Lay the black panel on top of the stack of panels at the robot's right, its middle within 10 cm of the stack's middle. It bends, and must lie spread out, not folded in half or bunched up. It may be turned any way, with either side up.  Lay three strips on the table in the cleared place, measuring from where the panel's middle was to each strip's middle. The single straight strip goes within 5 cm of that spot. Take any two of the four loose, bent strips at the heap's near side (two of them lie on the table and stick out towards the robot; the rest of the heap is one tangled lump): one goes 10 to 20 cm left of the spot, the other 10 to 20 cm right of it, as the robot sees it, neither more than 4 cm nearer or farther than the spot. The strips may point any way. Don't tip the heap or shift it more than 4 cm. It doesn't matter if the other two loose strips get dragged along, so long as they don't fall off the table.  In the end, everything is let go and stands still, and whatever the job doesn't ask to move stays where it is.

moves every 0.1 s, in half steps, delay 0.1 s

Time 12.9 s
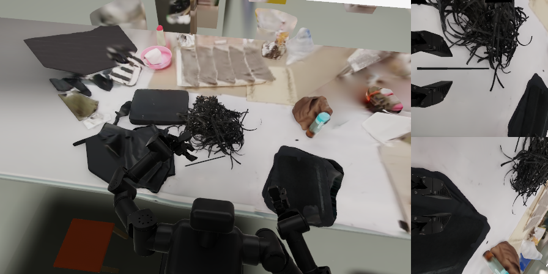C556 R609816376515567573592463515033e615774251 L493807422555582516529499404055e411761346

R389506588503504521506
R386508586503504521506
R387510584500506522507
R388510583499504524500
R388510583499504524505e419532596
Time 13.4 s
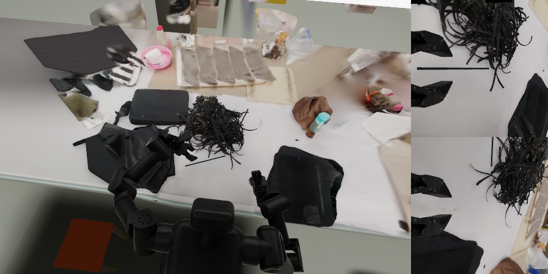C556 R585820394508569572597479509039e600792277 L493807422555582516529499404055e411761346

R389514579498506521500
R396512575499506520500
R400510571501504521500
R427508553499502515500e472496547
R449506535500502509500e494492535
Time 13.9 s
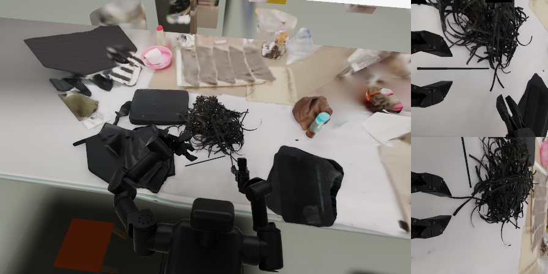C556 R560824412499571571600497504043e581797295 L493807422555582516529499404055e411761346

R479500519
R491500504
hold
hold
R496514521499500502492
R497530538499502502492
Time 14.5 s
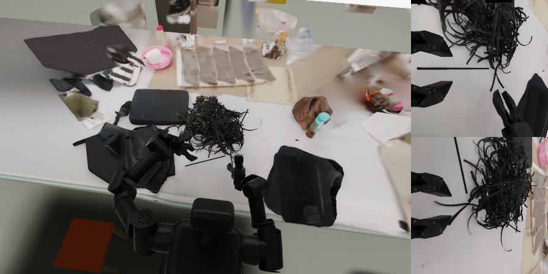C556 R556825416498571571600500503042e581796299 L493807422555582516529499404055e411761346

R499542542499502497485
R498544539499500497489e525486526
R499536524500500500493e530488517
R505528512
R498516504498498499473
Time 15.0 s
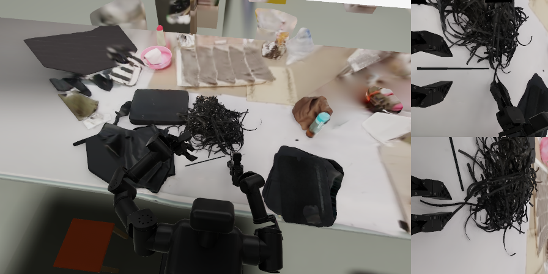C556 R555834425498571571600500502028e584794304 L493807422555582516529499404055e411761346

R499504502498498499473
R500500500500500500483
R500502500e521494504
Re524492505
R504502502
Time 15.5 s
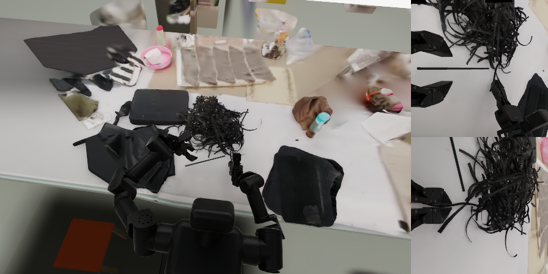C556 R555835425498571571600500502005e586794303 L493807422555582516529499404055e411761346

R500496478
R498492454
R498488432
R497484420
R498478419
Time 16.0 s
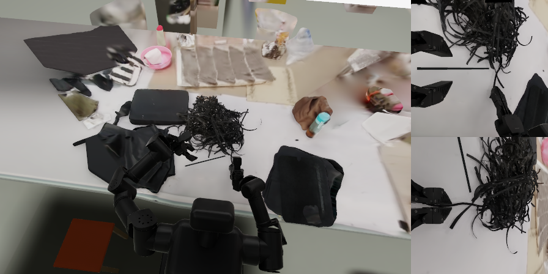C556 R555833416499571571600500502005e588795298 L493807422555582516529499404055e411761346

R496476422
R497480438e521500457
R494486453e521496470
R496492476
R496498491
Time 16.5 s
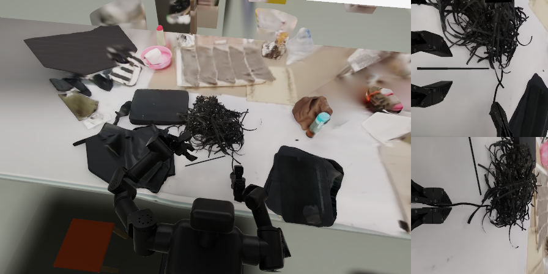C556 R556827401499571571600500502005e591796286 L493807422555582516529499404055e411761346

R496500496
R496502496
R495502497
R496500498
hold
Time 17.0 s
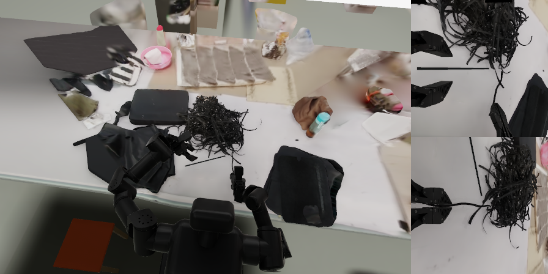C556 R555827400498571571600500502005e592796285 L493807422555582516529499404055e411761346

hold
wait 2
R515500478500488500496
R528500456500478500496
R558502424499468497496
R566502403499458497496
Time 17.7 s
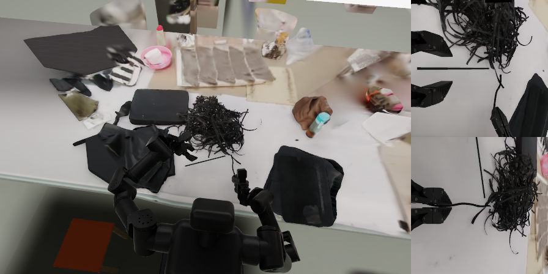C556 R558827394488570570599502515005e602790279 L493807422555582516529499404055e411761346

R583504392500456496496
R581508386498454495496
R581514382496454494496e568350391
R578518383496456494496e524380393
R565534405496472496496
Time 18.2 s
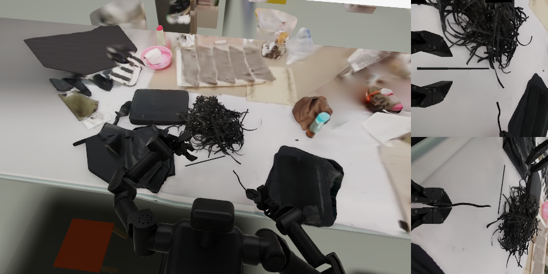C556 R575825369460569561583500555005e630759254 L493807422555582516529499404055e411761346

R553548428495486497496
R532544453496496498496
R523540471
R507524486
R502512492
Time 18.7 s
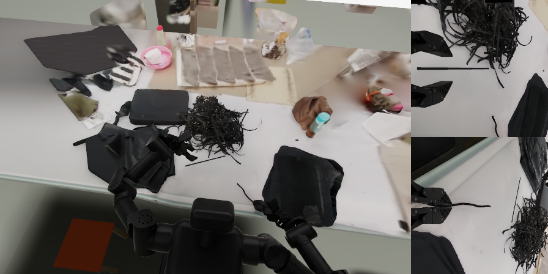C556 R584834356456570555578500563005e629750243 L493807422555582516529499404055e411761346

hold
hold
R501500498500500500518
R501500498500500500518
R501500498500500500514 L514516503
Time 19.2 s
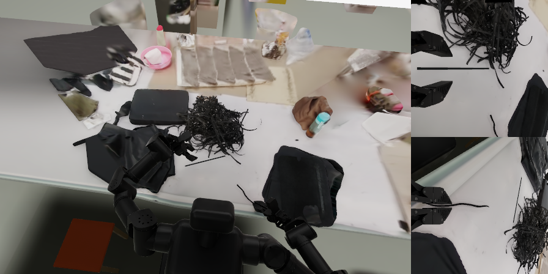C556 R584835355455571555578500563012e629750242 L493807422555582516529499404055e412761346

R500500500500500500506 L528532507
R495482506 L544556511500500500505
R489464513 L551570514500500500505
R489436521 L554572509498500499507
R492420525 L548566511497498501505
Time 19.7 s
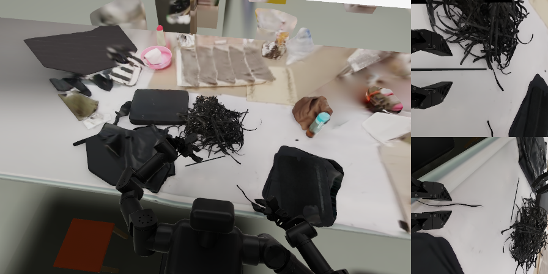C556 R583828357456571555578501563022e629749243 L504819426555581518529501404060e420766348

R500418527 L536550509497500501505
R510424525 L526536506
R513440520 L508520506
R508456515 L502508501
R503478508 L497502501
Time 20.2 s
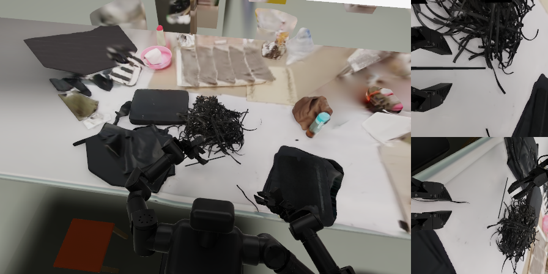C556 R584813362455571555578500563022e630748244 L510826428555582517529500404064e427769350

R500490504
hold
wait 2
L505520503
L513536504
L516548499
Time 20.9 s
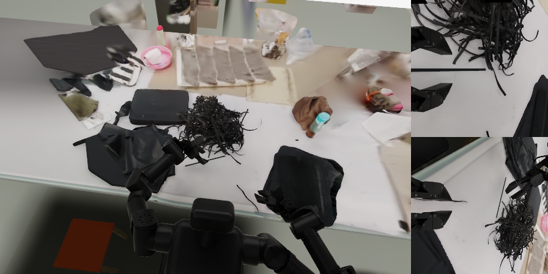C556 R584811362456571555578500563022e630748244 L511828429555582517529501404064e428769350

L512546499
L504536497
L502526496
L501514498500500500460
L501506498500500500460
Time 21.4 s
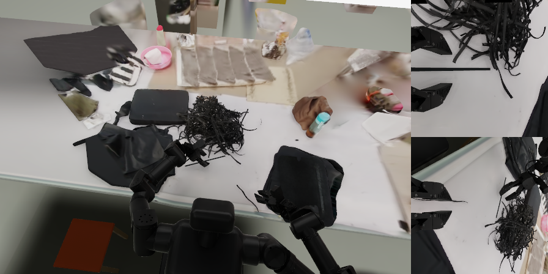C556 R584811362456571555578500563022e630748244 L513837429555582517529500404056e432772349

L501502498498500499460
L498506499499500502463
L496506498499498502475
L496508498499498502488
L496508498497500501495
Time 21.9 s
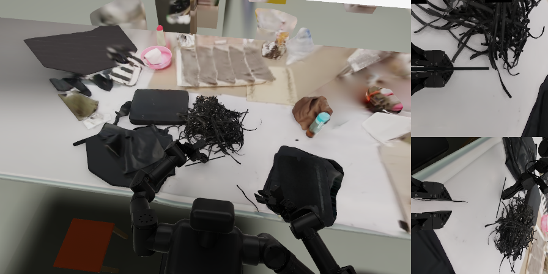C556 R584811362456571555578500563022e630748244 L513836429555582517529500404007e432772349

L496508498497500501495
L496508498499498502495
L494488486
L494468472
L499456475
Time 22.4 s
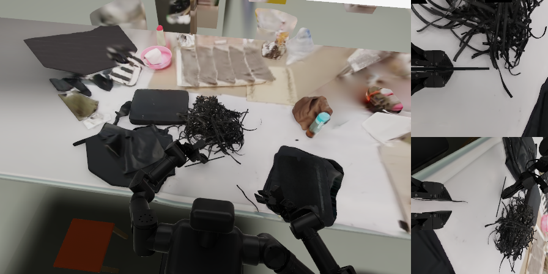C556 R584811362456571555578500563022e630748244 L511834426554583517531499405007e430772349

L506454479
L502474487
L502488496
L501496498
L503496499
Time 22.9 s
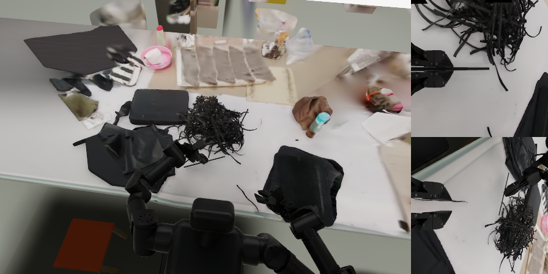C556 R584811362456571555578500563022e630748244 L512829424554582517530500405007e427772348

L503496499
L503496499
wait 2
L510498476500506500495
L521498453500512500495
L538500418500518500494
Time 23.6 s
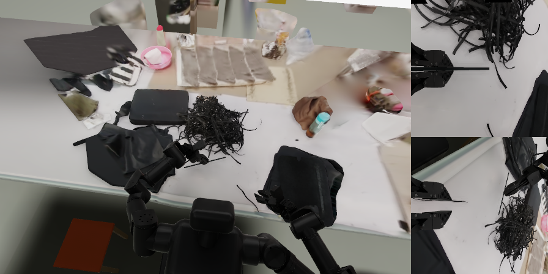C556 R584811362456571555578500563022e630748244 L513828421555582516528500404007e426772347

L547502396500522500494
L552502385500526500494
L553500384500526500494
L553500384500526500494
L552500383500528500494
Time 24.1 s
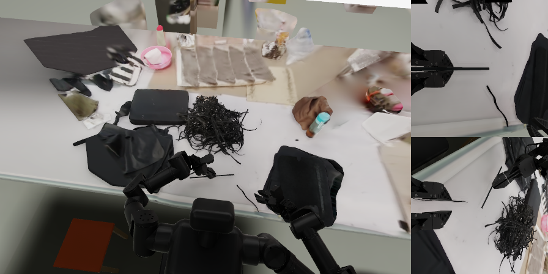C556 R584811362456571555578500563022e630748244 L527828391557582503505500400007e424776343

L550502386500526500494
L552502387500524500494
L542516411500518500494
L531530437499510497494
L518536460
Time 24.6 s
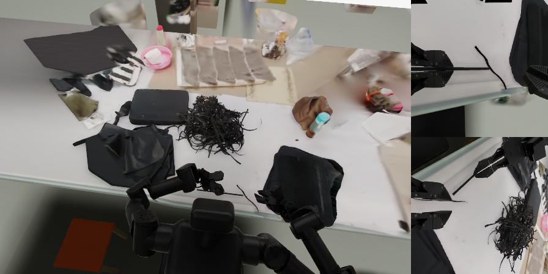C556 R584811362456571555578500563022e630748244 L537830369557582494489500401007e426779341

L513532469
L509516487500502500518
L505506494500502500518
L504500502500500500515
L504500502500500500506
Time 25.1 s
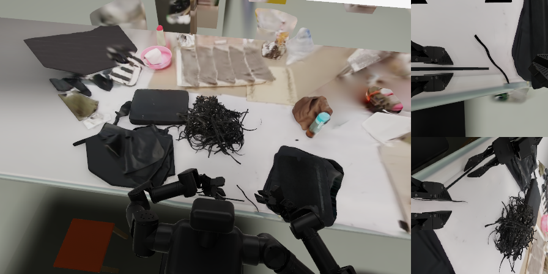C556 R584811362456571555578500563022e630748244 L539835364557582492487499401020e427782338

hold
hold
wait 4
L504472500
L509444500
L502438537504478497500
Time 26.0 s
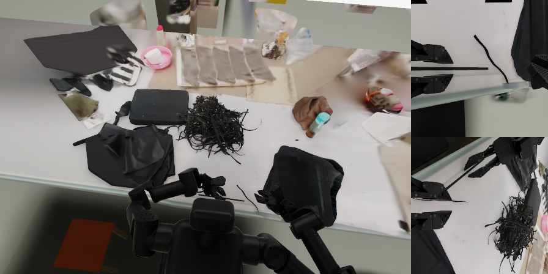C556 R584811362456571555578500563022e630748244 L539833364556582492488499401023e428782338

L487454572504458497500
L475478581499448497506
L473492587500444496506
L468500587499444497508
L467502584499444497505
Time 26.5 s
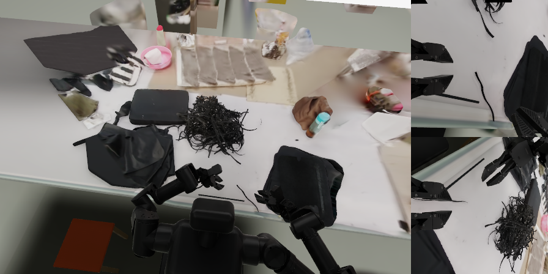C556 R584811362456571555578500563022e630748244 L534825384555581518529502404028e434787334

L468502587500444496506
L466506586497444496505
L458504593498440499506e525494512
L454496611500434500505e555504503
L451496616499430497506e580510491
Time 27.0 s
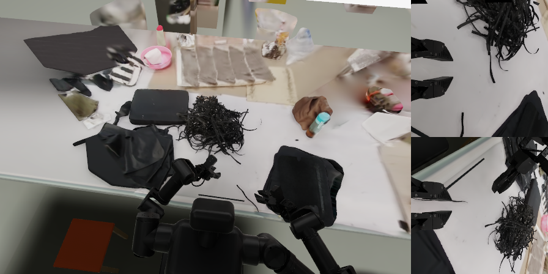C556 R584811362456571555578500563022e630748244 L525824410539579547574503433037e445792331

L457504599498436495500
L467510580497446496506
L472508573497452496500
L478504558499464497500
L480504541498474499500
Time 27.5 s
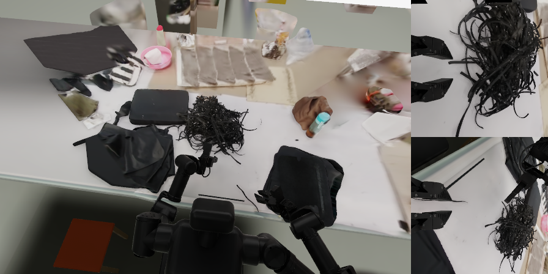C556 R584811362456571555578500563022e630748244 L517825430517578560596500473044e460792331

L494504517498488499500
L498502504
hold
hold
hold
L502516519500502500490
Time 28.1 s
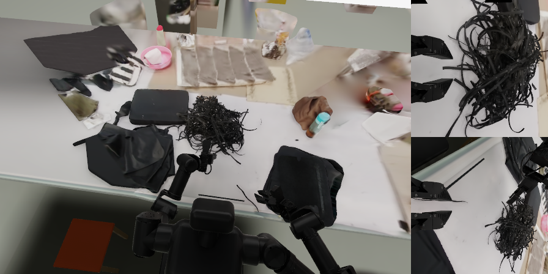C556 R584811362456571555578500563022e630748244 L516825434512579560598500481044e460790333

L504532538500502500490
L498542544501500503484
L503544539499500502489e478474536
L500538522499500502493e474478530
L490530515
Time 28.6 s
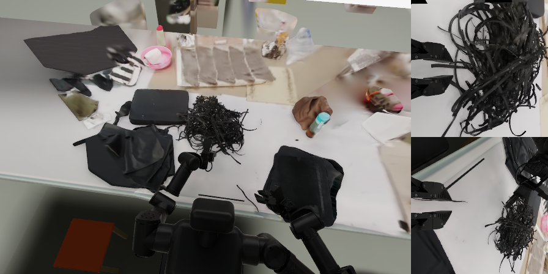C556 R584811362456571555578500563022e630748244 L518833442514579560598498480028e457786339

L500518504499502502473
L496506503499500502473
L495502502499500502483e480490513
L496502500499500502495e477488515
L490502506503500504495
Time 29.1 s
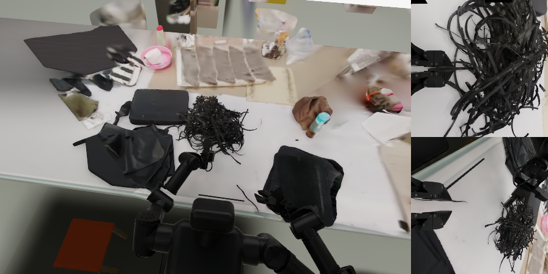C556 R584811362456571555578500563022e630748244 L518836443514579560598499479006e454784341

L496502503502500501495
L491498478
L484494456e459514484
L479488438e446522473
L477480429
